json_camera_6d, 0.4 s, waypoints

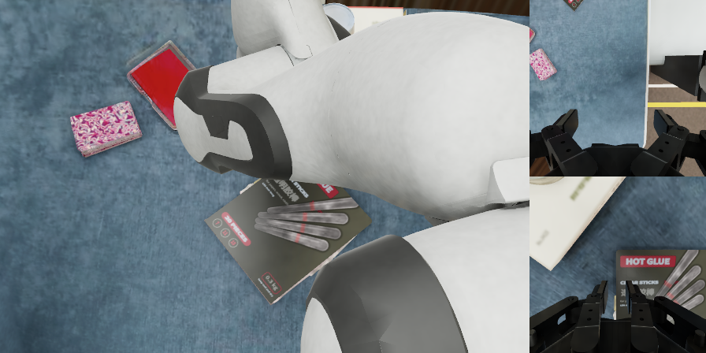R 22 -37 894, 5 47 88, 63 68 -39, 22. L -299 34 562, 0 39 92, -13 91 -38, 85. Camera 845, 0 -42 -91
{"right": {"position": [0.022, -0.037, 0.894], "rotation": [0.778, -0.571, 0.262, 0.626, 0.676, -0.389], "gripper": 0.022}, "left": {"position": [-0.299, 0.034, 0.562], "rotation": [0.992, 0.115, -0.053, -0.127, 0.914, -0.385], "gripper": 0.085}}

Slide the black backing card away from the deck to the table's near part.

{"right": {"position": [0.024, -0.033, 0.915], "rotation": [0.778, -0.571, 0.261, 0.626, 0.675, -0.390], "gripper": 0.022}, "left": {"position": [-0.299, 0.034, 0.562], "rotation": [0.992, 0.115, -0.053, -0.127, 0.914, -0.385], "gripper": 0.085}}
